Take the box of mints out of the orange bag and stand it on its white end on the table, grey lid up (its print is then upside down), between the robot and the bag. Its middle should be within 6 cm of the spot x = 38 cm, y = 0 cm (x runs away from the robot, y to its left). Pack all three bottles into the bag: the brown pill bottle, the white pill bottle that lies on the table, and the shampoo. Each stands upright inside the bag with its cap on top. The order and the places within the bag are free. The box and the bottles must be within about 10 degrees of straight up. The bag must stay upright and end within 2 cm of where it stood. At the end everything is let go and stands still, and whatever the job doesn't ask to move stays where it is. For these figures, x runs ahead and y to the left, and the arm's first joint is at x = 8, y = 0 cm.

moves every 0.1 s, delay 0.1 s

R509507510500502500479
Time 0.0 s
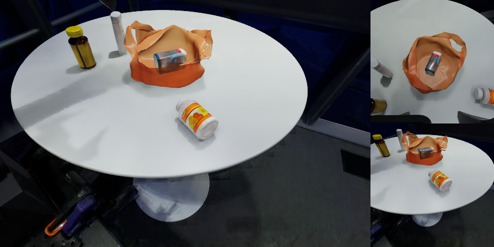C548 R464524340545570555576502435075

R518515519500504499479
R525521528499506499491
R529526531499508499509
R529525532499510499500
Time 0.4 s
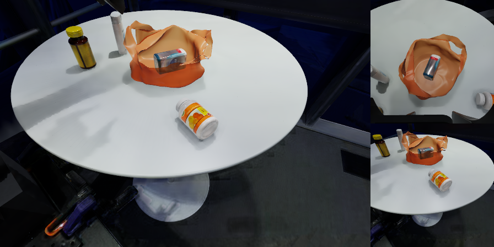C548 R469528345547570553574502433054

R530521533501511498500
R531520534502513498500
R531521533502514499500
R529522532501515500500
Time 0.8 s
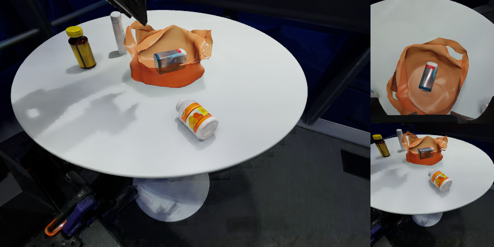C548 R477536354552571548567501426052

R529523531501516502500
R527523529501516502500
R523523525501515503500
R516519518500512502500
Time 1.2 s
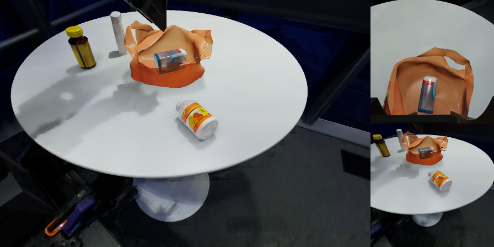C548 R486542364557571541556502417052

R512518515500510502500
R509516512499508502500
R508517511499507503500
R506518509498505503500
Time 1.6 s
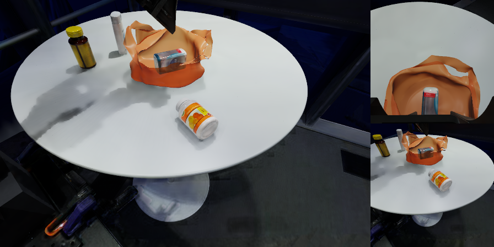C548 R491545369560570537548505413052

R504519507497504503500
R502518504496504503500
R501518503496503503500
R500518502496502503500
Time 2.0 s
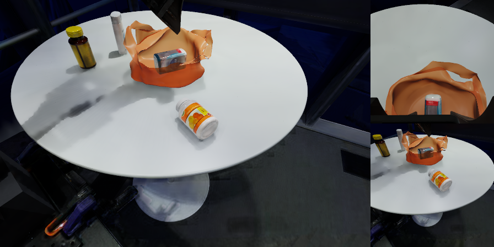C548 R494546372562570536545506411052

R500519502496501503500
R499519502496501503500
R499518501496501503500
R498516500496501503500
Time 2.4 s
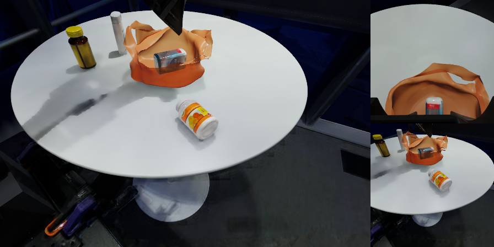C548 R495547374562570536545506411052

R497514499496501503500
R497514498496501503500
R496515497496501503500
R496517497495501503500
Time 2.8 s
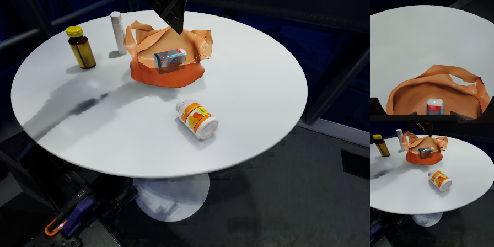C548 R496547374562570536544507411052

R496515497495501503500
R496511497496500502500
R497504499
R499498501
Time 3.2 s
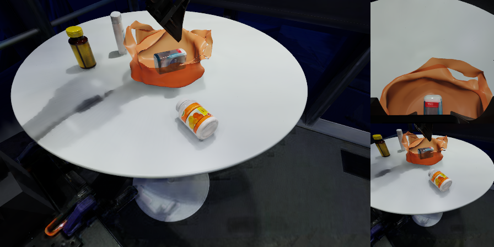C548 R495552373560574532543504410052

R500497501
R500497500
R500497501
R500497500
R500497501
R500497501
R500497501
R501498500
R501498500
R500513500
R499528500
R498536499
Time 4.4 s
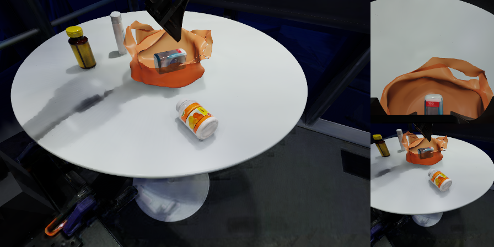C548 R495552373560573532544504410052

R497541498
R499539502
R501535504
R500533502
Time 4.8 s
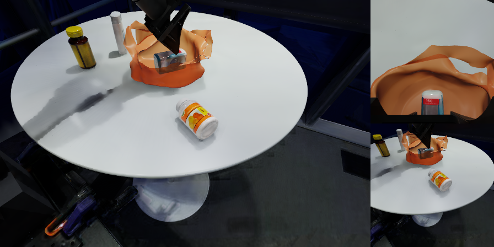C548 R493561373560573533544504410052

R500526500
R500519500
R500514500
R499515499
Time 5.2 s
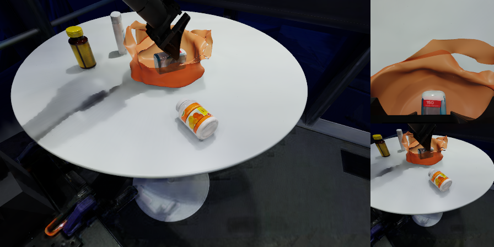C548 R494565373561572533544504410052

R498516498
R498516497
R497515496498500502500
R497512497
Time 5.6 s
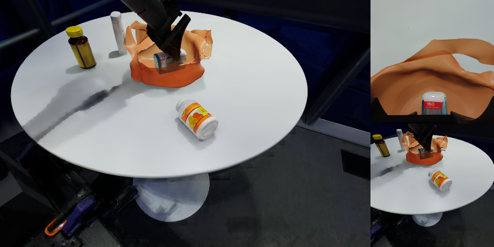C548 R494566374561572533544504410052

R499505499499500501468
R501500501500500500468
R501498501501500500479
R501498501500500500483
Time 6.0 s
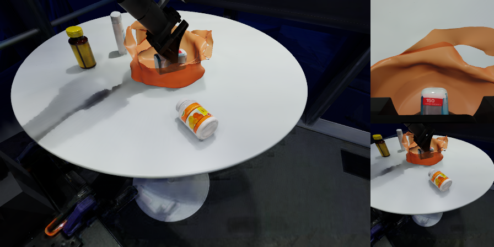C548 R493569373560574532544503410038

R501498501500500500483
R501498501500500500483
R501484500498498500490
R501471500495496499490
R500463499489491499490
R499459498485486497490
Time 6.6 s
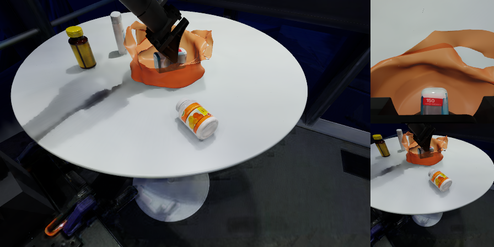C548 R493566373559575531545501411037

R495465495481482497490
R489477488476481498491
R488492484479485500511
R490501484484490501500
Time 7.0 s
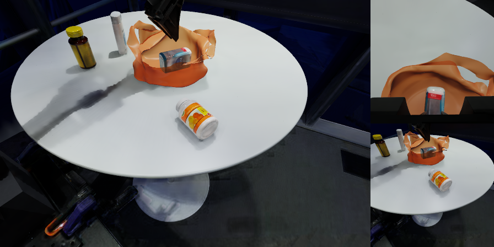C548 R494553375558575531557489419020

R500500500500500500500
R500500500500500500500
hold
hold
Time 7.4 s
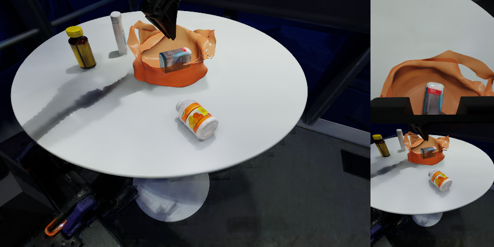C548 R493553374557577529560485422018

hold
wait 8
R500500500500500500535
R500500500500500500535
R500500500500500500522
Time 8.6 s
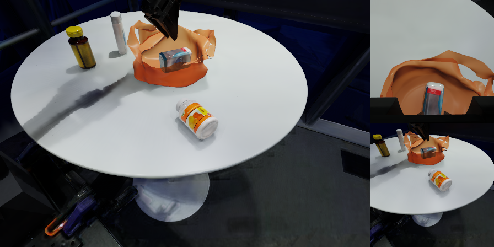C548 R493553374557577529560485422042

hold
hold
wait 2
R506504501506506501500
R512507502512511501500
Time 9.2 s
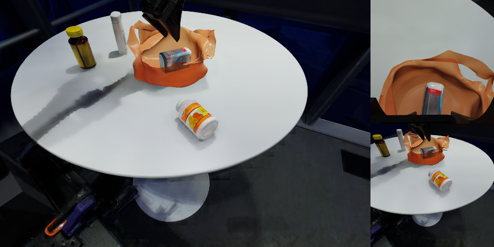C548 R493553374557577530560486421053

R515516503517514503500
R515524503519514504500
R513530502516510504500
R510533505513506503500
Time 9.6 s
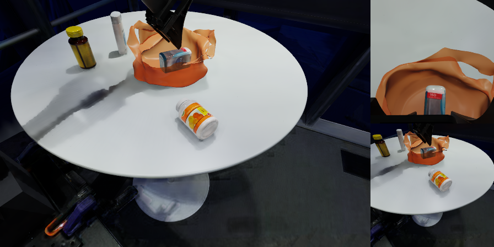C548 R495559374559575532552496415053

R506528508510502501500
R503523507507501501500
R503512506506501500500
R503503505505501500500
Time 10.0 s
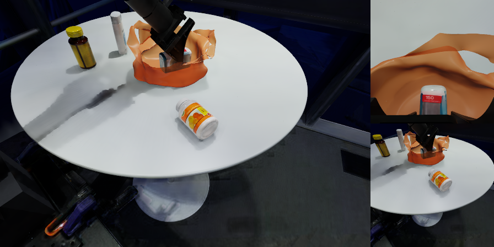C548 R496569374558574534549501413053

R503499503504501500500
R502500501503501501500
hold
hold
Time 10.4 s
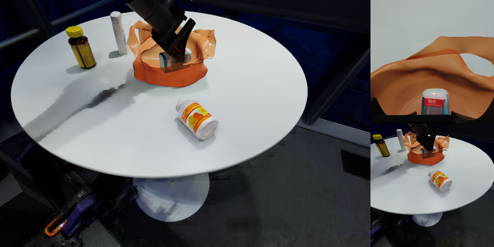C548 R497569376559572536549503413053

hold
R500502498
R500502498500500501466
R500502497500500500466
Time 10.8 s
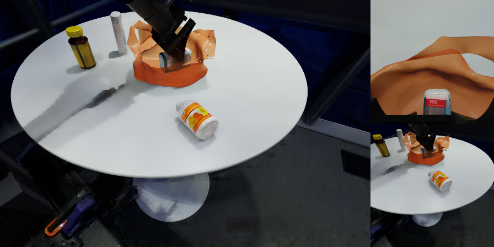C548 R496569376559572537549505413047

R500500499500500500479
R500500498500500500482
R500500498499500500482
R499501498499500500482
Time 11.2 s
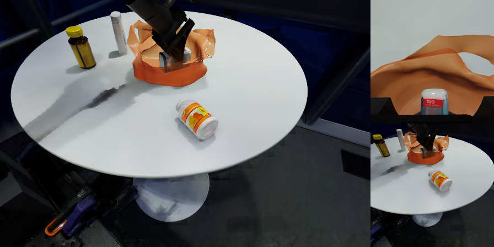C548 R497569376559572537549506413038

R499486497497498499490
R498472496495495499490
R496463492489490497490
R494455490485485495490
R493450490484481492490
R493446492484478490490
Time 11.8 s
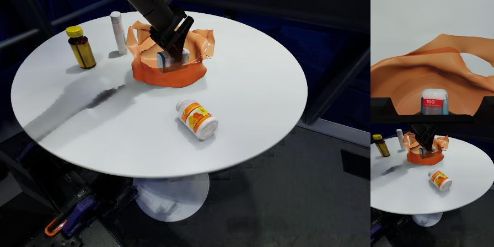C548 R495567373555577532555496417038

R497452496490483491490
R498460502495488492490
R499468506499493494490
R499471508501495495490
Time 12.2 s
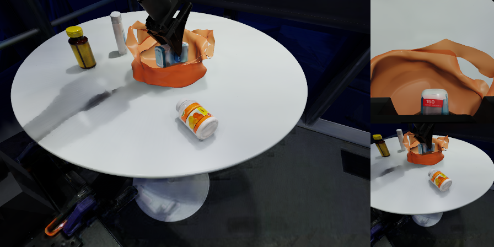C548 R495561369553579530565485426038

R500470509502496495490
R501470511503496494490
R501472511504497495490
R501478507503498496490
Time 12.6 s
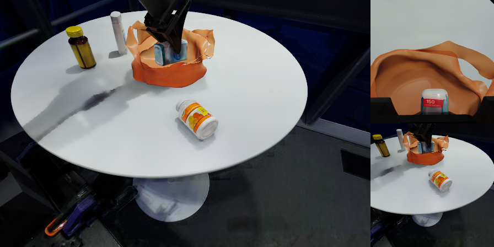C548 R494558370553579531567483428038

R502488503502500498490
R502498499
R500506497
R500507497
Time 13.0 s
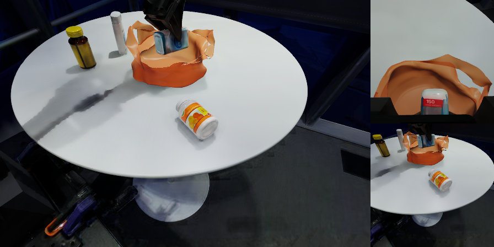C548 R494553372555576535568483429038

R500506497
R501506497
R500506498
R500506498
R501506498
R500506498
R500505498
R492492490494496500490
R485478482490492499490
R482470477484487498490
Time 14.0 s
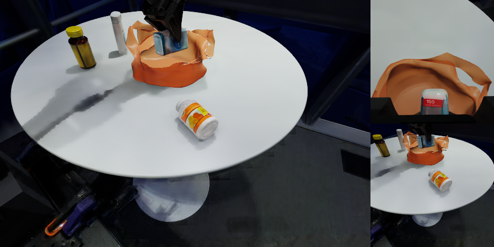C548 R494553371554577533569482430038

R481461476482483497490
R481458479482480495490
R481460480482479495490
R480468477480478495490
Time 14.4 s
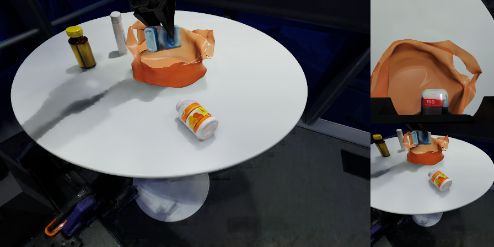C548 R489547364551582526577470444038

R480473475480478495490
R480478475479478495490
R479481475480478495490
R478487474479477495490
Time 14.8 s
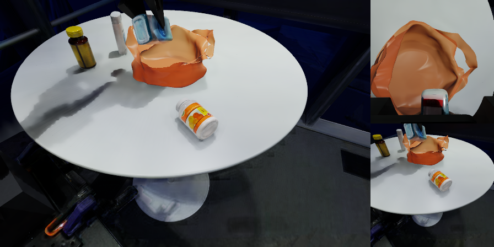C548 R484541357549585521585459467038

R477493473478477496490
R479496474478477496490
R480496476478477495490
R481497478479478495490
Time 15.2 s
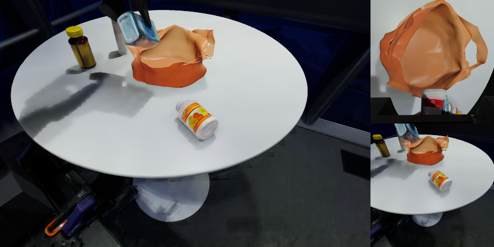C548 R477541350547587514588453494038

R482497479479478494490
R483498481480478494490
R483498481480478494490
R484499482480478494490
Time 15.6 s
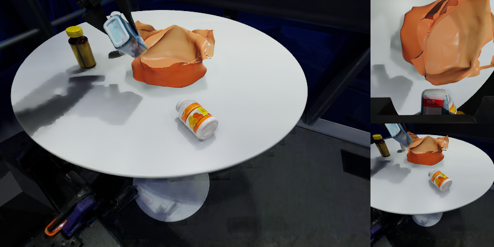C548 R471542345548588506585452522038

R485499483480478494490
R486501484480478494490
R487502485480478494490
R488503486480478494490
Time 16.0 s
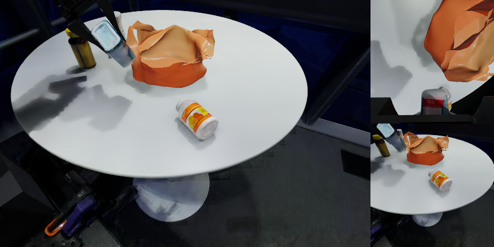C548 R465545340550587499576457549038

R488503488480478494490
R490504490480478494490
R491505492480479494490
R492506493481479493490
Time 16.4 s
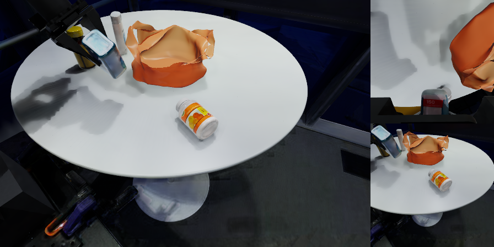C548 R460549335553584492562468571038

R493507494481479493490
R495508496481479493490
R497509498481479493490
R500514501481480493490
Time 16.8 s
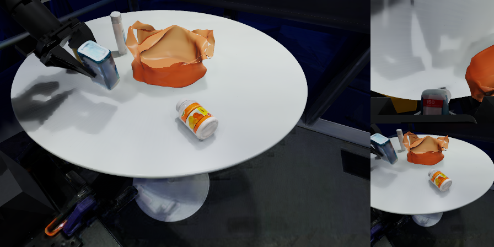C548 R457554332558580486545482587038

R501520503481480493490
R502516504486485495490
R502516505491490496490
R502513507496494496490
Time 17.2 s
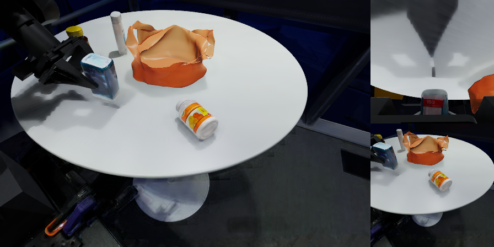C548 R456560331563576483530497595038

R502514507497495496490
R501515505497496497490
R501512504498496498490
R501509504499497498490
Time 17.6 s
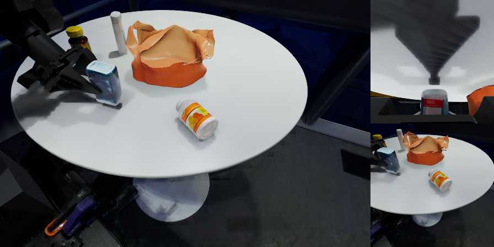C548 R457564331564575483527499596038

R500508503499497498490
R500509503498498498490
R500510502498498498490
R500508502498498498490
